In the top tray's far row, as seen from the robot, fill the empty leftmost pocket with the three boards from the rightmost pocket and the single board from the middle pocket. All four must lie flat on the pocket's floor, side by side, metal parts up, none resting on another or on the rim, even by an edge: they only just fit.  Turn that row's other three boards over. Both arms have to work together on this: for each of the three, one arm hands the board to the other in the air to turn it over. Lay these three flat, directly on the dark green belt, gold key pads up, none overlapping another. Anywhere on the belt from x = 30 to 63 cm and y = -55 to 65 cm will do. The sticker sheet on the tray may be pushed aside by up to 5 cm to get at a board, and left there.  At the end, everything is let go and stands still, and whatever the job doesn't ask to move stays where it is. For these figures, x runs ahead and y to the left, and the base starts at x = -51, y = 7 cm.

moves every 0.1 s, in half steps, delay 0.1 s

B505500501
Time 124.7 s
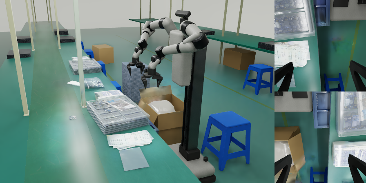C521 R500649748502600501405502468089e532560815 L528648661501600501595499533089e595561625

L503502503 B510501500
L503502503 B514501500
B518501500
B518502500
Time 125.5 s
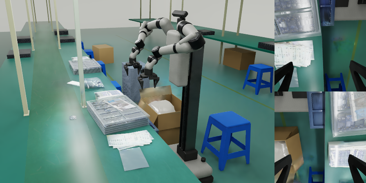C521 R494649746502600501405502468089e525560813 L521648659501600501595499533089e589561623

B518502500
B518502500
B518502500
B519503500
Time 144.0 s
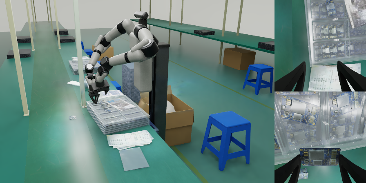C521 R424685686513597478531474409059e439582759 L444653637499589546591481538049e519567591

R514470477457526464500 L474532540556486496500
R513468475455526464500 L471528541556486496500
R510466472453526465500 L471526541558486497500
R512464472454524463500 L473524541558488497500
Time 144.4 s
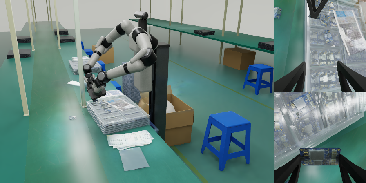C521 R425678679528578444505441420059e441586763 L437658644494565576586465536049e516580592

R512464472455524464500 L476524540556488498500
R510464470455526464500 L477516541551488499500
R513464468454526463500 L482510540547490499500
R512466470455524465500 L484504539543490498500
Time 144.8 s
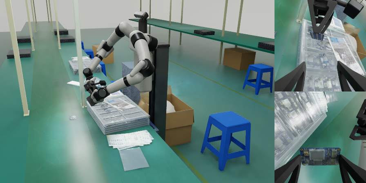C521 R426670674531547417475420445059e444594765 L432662652487533594583452528049e514595595

R513466468457522466500 L486500540542490500500
R510468472464518471500e532566505 L490498537538492500500
R506474477470516477500e537566509 L493498533534492499500
R513484486479510482500 L495496521525494500500
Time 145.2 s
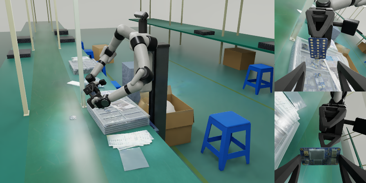C521 R426663668524516404452416474059e448604765 L430662659482506598581445519049e513606600

R516494491486506487500 L495496513516496501500
R504490493492502493500 L492496516508498501500
R498488495e521526507 L490496524
R496494499e524528510 L492496525
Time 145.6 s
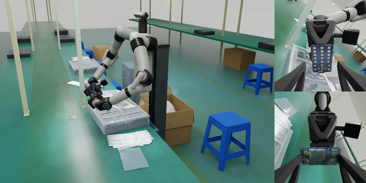C521 R428662666521506402446418483059e452610765 L429662663480496598581443514049e513611603

R509498499 L495500521
R516506501 L497500514
R504498501 L499500508
R496494501 L501500504
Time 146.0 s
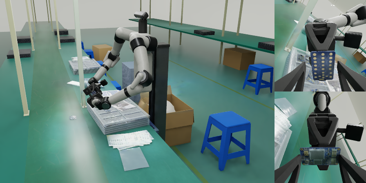C521 R429662666521506402445418483059e454613766 L428661666479495598581443514049e512612603

R498496499 L501500504
L501502504
hold
hold
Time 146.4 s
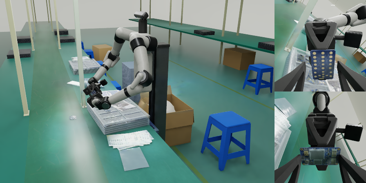C521 R429662666521505402445418483059e454613766 L428661666479495598581443515049e512612603

hold
hold
L500500500500500500480
L500500500500500500480
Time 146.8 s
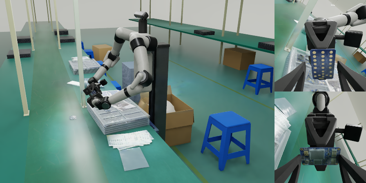C521 R428661666521506402445418483059e454613766 L428661667479495598581443515040e512612604

L500500500500500500489
hold
hold
hold
L501500498500500500506
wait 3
R500500500498500499514
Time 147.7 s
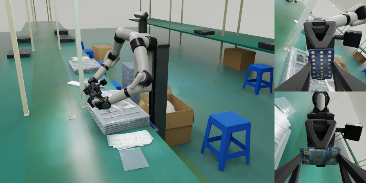C521 R428662666521506402445418483059e454613766 L428661667480495598581443514033e512612604

R500498500498500499506
hold
R494502500
R494502500
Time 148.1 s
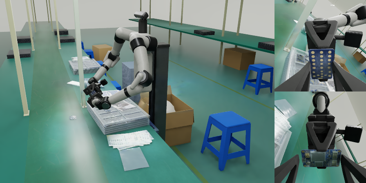C521 R429661666522505403445418483065e454613766 L428661667480495598581443514033e512612604

R496502501
R496500501
R494500513 L501502485
R493500527 L503504472
R498508531511498504500 L495510465486502504500
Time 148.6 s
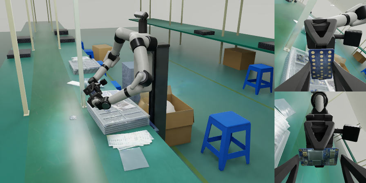C521 R428661667521504402445418485065e454612767 L428661666480495598581443514033e512612603

R503516533522496510500e509480535 L490520467471504505500
R513522530535492514500e507466542 L476526466457506508500
R514526532541492516500 L467532461448508510500
R521538543551490518500 L466538459442510508500
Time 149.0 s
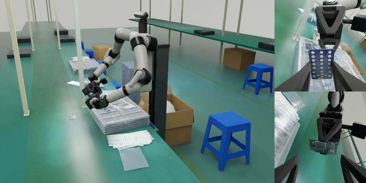C521 R429664672523523405452418469065e455607773 L426666659483516597584450522033e510608602

R515534543554488521500 L464540456440510509500
R514532545555488523500 L459536459439512511500
R514532545555488523500 L460538457439512511500
R518534546556488521500 L459538459439512513500
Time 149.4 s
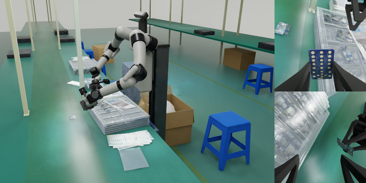C521 R433672681523563426468433433065e454594779 L419677649489560580589471534033e502601601

R513534547555488523500 L459538459439510513500
R516532546554488523500 L462538464439510511500
R517532544554488523500 L463538466439512511500
R515530541554488523500 L459552471440510503500
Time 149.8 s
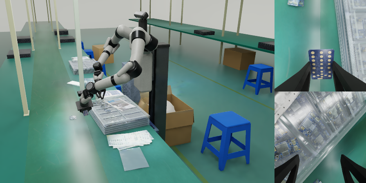C521 R436679689516587454481456412065e453588781 L413685642489585551593490535033e495598603

R512528538554488521500 L456568474440508496500
R510520527549490519500 L460578493448504491500
R509516516540490518500 L464582513455504489500
R507522515528492512500 L475570519468502489500
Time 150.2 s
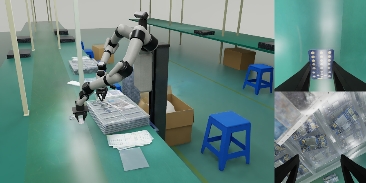C521 R437685697504599490492490401065e452588778 L406700634495599512594501533033e482601615

R506530515515494505500 L485558525482502492500
R496536511508498503500 L496546518493500496500
R496540505 L500538506
R499534497 L500520506
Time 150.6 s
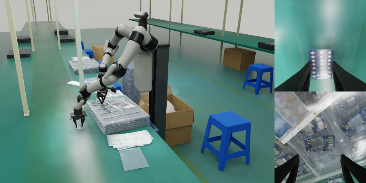C521 R437690699500600500495499400065e451592776 L403711636500600499594501533033e473606629

R498526495 L501506504
R497514497 L496500505
R501506498 L494498504
R504502499 L496498505
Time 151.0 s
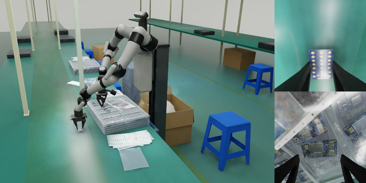C521 R436694698500600500494500400065e451595774 L404713636501600499594500534033e473607631

L494498504
hold
hold
hold
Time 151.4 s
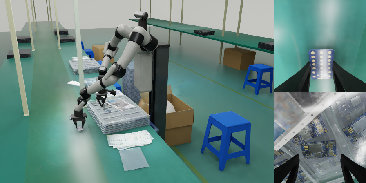C521 R436694698500600500495500400065e451595774 L404713637500600499594500533033e473607631

hold
hold
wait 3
R503506503500488500473 L500504500
R507512504500476500473 L500508500
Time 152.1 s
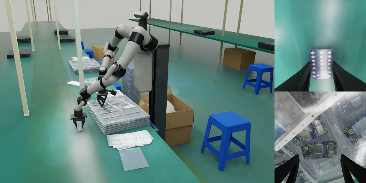C521 R437694698500600500497500400059e451595774 L403713637500600499594501533033e473607631

R499514502502484501486 L504512501
R495512496 L506514500
R496508494 L504510499
R499506497 L504504499
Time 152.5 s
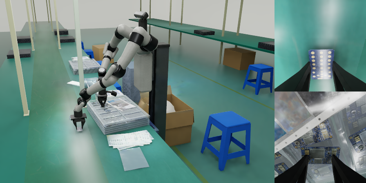C521 R437697699500600500505500400038e450596772 L403714637499600499594501533033e472607632

R501504498500486500500
R503504499500474500500 L504502499
R500504500500470500500
R499502502500470500500
